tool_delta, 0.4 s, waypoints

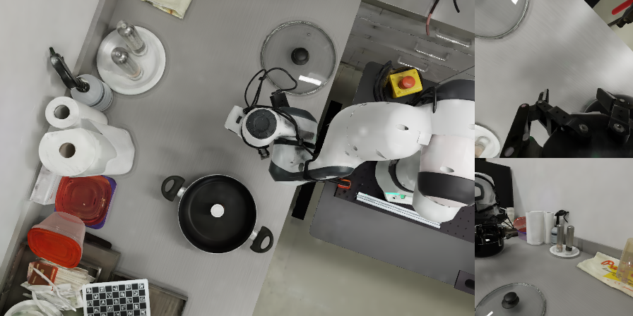R 59 1347 123, 2 100 1, 32 0 -95, 83. Camera 1487, 0 100 4, 100 0 0

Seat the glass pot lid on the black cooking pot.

R622389504499498508500
